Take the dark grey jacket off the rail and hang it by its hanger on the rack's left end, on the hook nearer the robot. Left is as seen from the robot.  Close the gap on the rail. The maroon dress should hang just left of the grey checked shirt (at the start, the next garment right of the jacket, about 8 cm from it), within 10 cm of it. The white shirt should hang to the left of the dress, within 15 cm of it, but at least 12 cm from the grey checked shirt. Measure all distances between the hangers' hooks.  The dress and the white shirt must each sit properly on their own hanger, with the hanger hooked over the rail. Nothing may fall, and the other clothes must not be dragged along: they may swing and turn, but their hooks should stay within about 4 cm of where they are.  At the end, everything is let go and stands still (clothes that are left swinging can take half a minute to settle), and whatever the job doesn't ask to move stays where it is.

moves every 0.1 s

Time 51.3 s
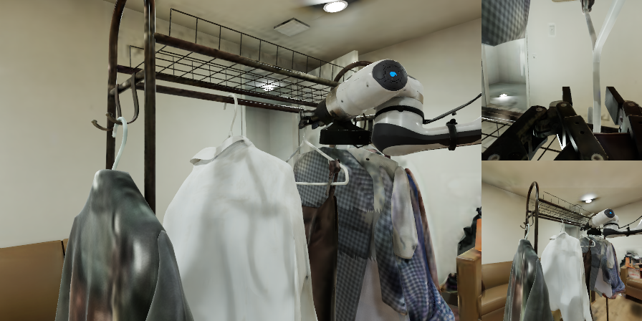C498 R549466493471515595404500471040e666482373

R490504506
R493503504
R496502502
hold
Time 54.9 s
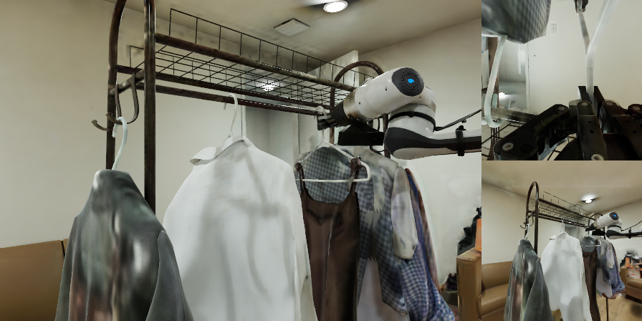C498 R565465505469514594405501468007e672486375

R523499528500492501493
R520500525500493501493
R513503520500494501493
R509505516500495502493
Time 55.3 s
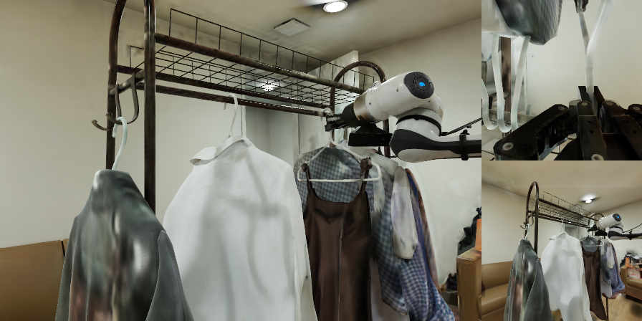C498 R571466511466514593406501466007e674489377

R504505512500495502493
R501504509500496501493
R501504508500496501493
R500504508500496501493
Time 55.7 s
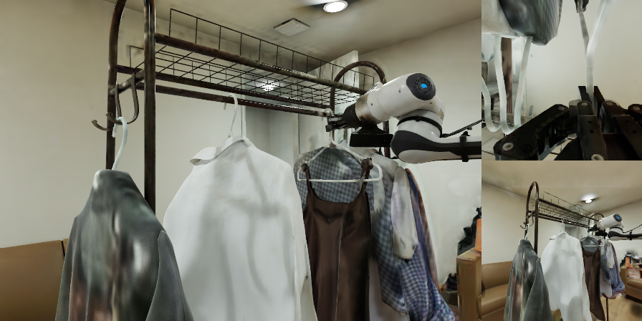C498 R572466511465514593406501465007e674490377

R500504508500496501493
R500504508500496501493
R500504508499497500493
R499504506
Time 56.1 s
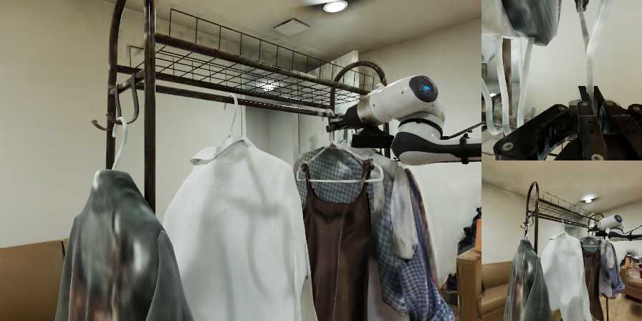C498 R573466513463513592407500463007e674492378

R498503503
R496502501
R496501500
R496501499
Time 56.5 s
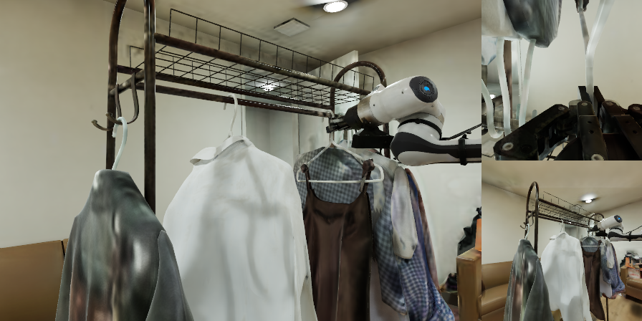C498 R573467514463514592407500462007e674493379

R496501499
R497501499
R497501499
R498501499
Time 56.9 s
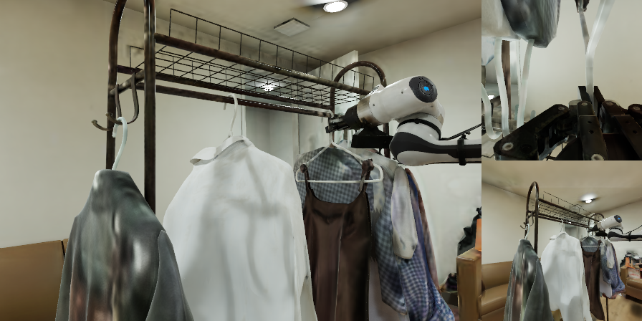C498 R572467514462514592408500462007e674493379

R498501499
hold
hold
hold
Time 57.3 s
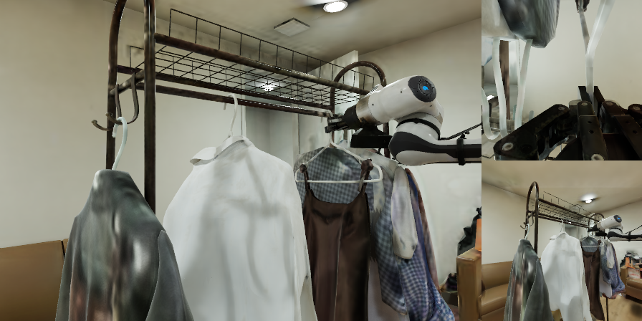C498 R572467514462514592408500462007e673493379

hold
R501501499500500500533
R501501499500500500533
R501501499500500500531
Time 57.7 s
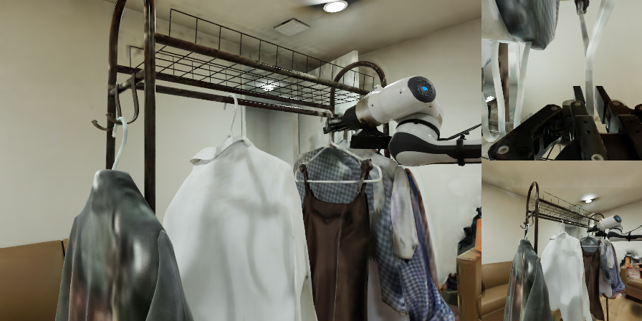C498 R571468514462515591408500462023e673494379

R502498499501500500522
R503496499501501500512
R503495499
R503495499
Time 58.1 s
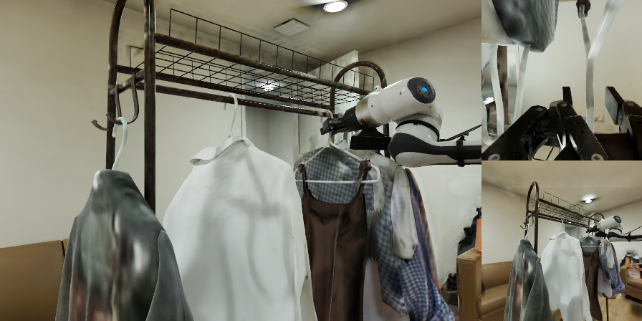C498 R571468513462515591408500462040e674494380

R503495499
R503496500
R504496500
R503497500
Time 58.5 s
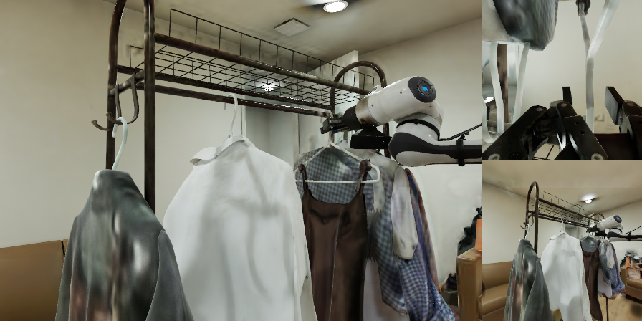C498 R572467513462515591408500462040e674494380

R503497500
R502498500
R504499491
R507500483
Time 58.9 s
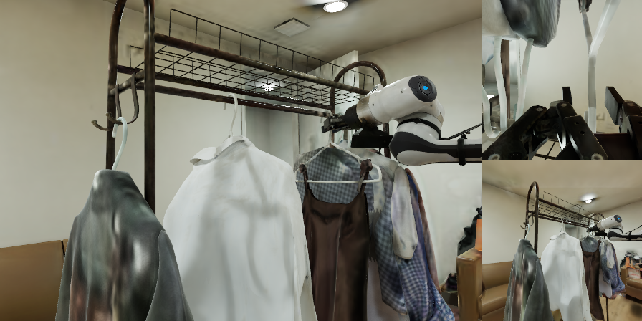C498 R572466513463514592407501462040e675493378

R511501464
R516503449
R505504434499499500500
R494506425499498500500
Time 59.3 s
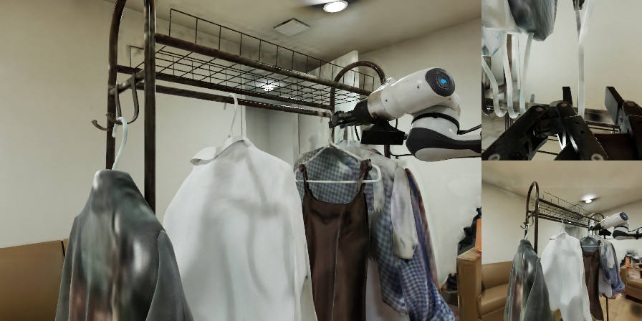C498 R575464500461513591408500461040e684488372

R473508420498497500500
R458509419498496499500
R448508420498495499500
R444505422499495500500
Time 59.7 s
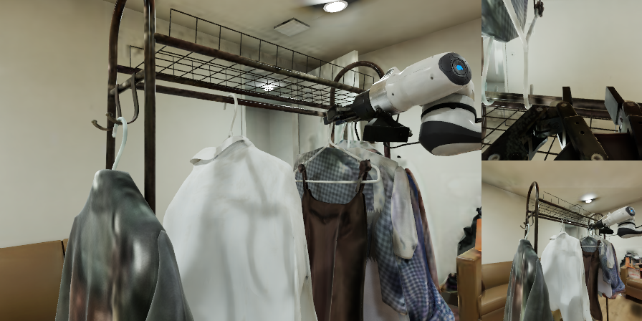C498 R562465476456514589410501456040e688481364

R444503425499495501500
R444502428499496501500
R442501432499495501500
R438500435499495501500
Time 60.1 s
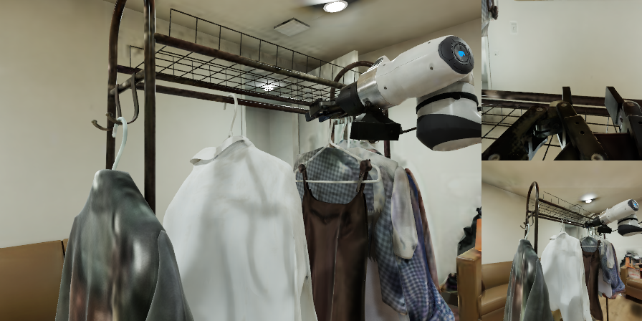C498 R547466457452514587413502451040e685475360

R432499439499494502500
R428498442498494502500
R429497447498494502500
R432496451498495502500
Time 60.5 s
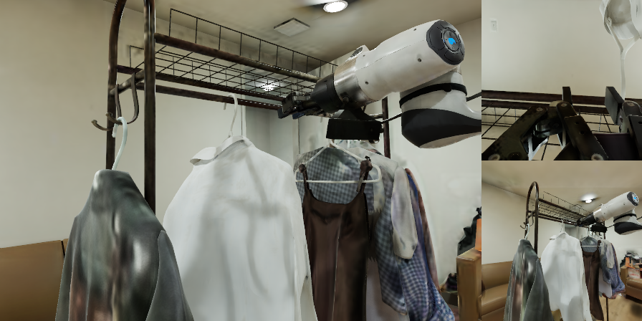C498 R524467435446513583417503445040e674470359

R446495466497496502500
R458494478497497502500
R475493491497499503500
R487493500497499503500
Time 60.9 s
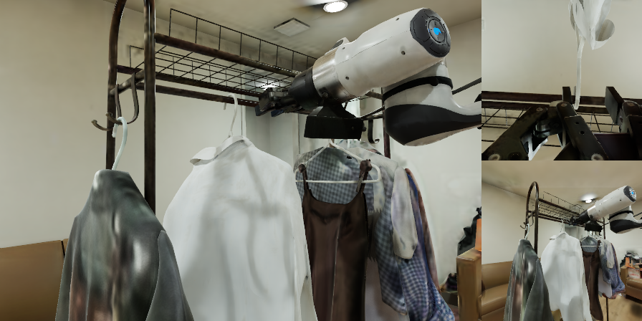C498 R513467426443513581418503443040e666468358

R494494504497500503500
R496495504497499502500
R495495503497499502500
R495495502497499502500
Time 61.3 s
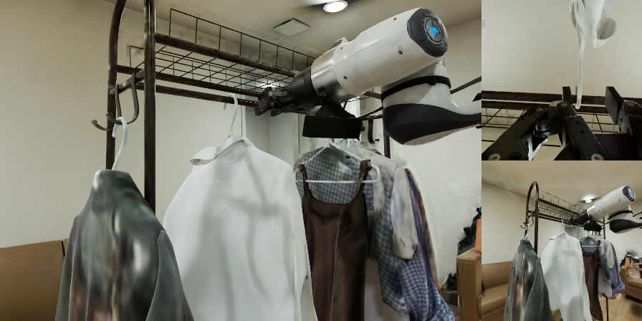C498 R513466427444513582418502443040e665468358

R495496501497499502500
R495497500
R496499499
R498500499
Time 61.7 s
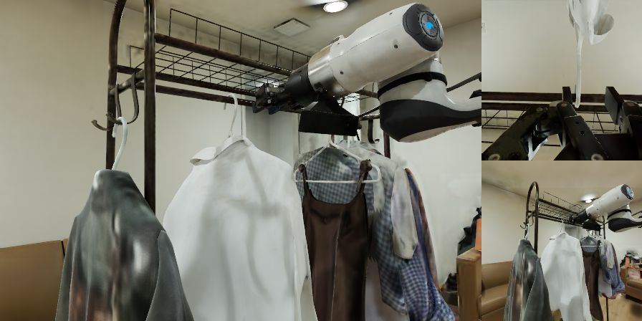C498 R511465427444514582418500443040e664468359

hold
hold
hold
R496501507
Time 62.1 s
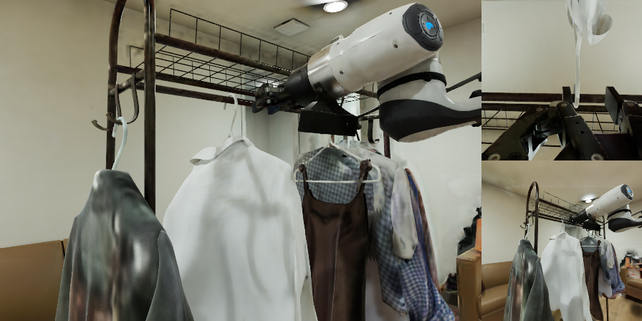C498 R511465427443514581418500443040e663468359

R491502514
R480503529500498500500
R470502540
R467500543502498499500
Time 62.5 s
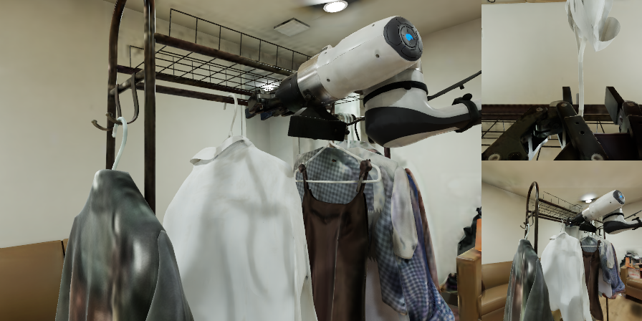C498 R506467435443515581418498442040e658470362

R467497542502498499500
R469495538503498499500
R472493536503498500500
R476493532503498500500
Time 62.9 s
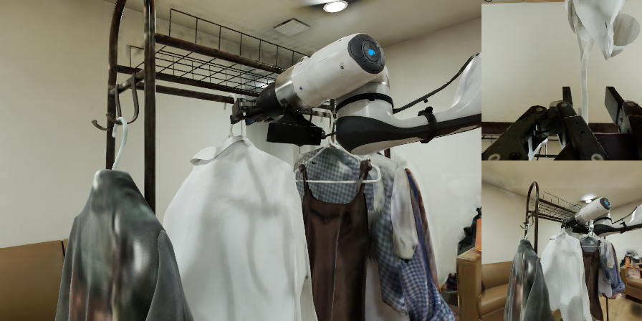C498 R498468445442516580419499442040e647476367

R479493529
R486492521
R491491513
R496489507
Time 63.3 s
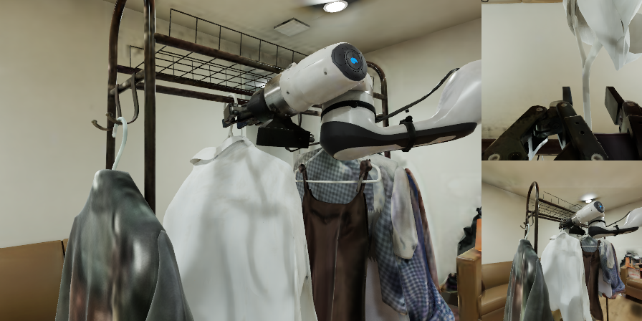C498 R494470450441516579419499441040e642480371

R499488504
R501488503503500500500
R501489502503500500500
R501491502
